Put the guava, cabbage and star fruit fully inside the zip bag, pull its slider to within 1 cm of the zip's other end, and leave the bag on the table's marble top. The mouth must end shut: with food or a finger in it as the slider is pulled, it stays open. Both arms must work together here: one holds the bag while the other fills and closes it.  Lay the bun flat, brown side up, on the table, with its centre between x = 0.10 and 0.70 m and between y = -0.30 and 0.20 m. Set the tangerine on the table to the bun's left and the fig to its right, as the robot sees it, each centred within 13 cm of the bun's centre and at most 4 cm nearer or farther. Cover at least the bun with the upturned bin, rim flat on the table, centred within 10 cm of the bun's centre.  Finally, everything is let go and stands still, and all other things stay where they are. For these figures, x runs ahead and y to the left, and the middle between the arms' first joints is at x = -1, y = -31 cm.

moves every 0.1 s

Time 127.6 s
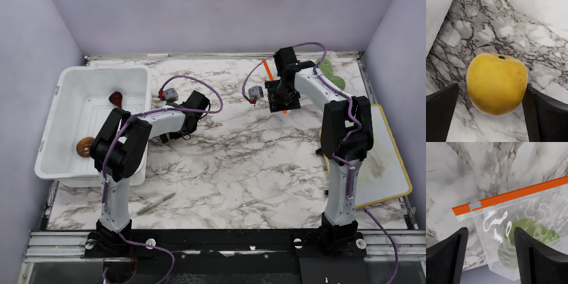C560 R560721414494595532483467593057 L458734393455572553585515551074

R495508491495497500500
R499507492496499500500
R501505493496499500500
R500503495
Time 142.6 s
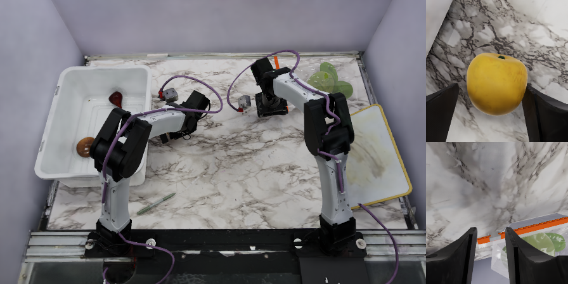C560 R557730411515595526489475596036 L458734393455572553585515551074

R498496497493500499500
R498496498496500500500
R497496500
R497496502
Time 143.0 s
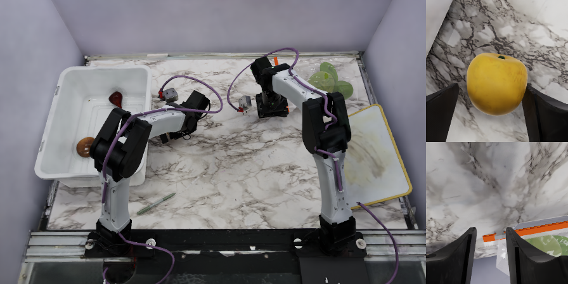C560 R557730409516597519491482598037 L458734393455572553585515551074

R495495506
R495495507503498501500
R495495507503498501500
R496497506
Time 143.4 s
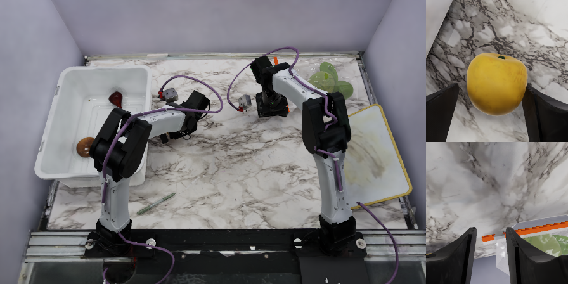C560 R557730409516597519491482598037 L458734393455572553585515551074

R497498505
R497498505
R498499504
R498499503
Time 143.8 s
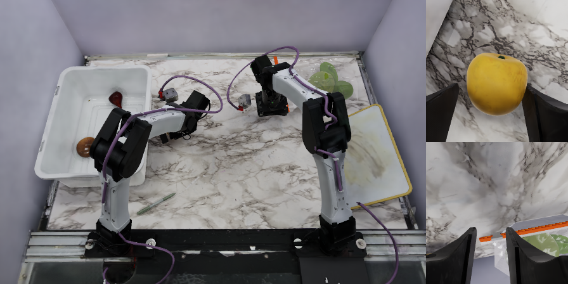C560 R557729410515597520491481598037 L458734393455572553585515551074

R499499502
hold
hold
hold
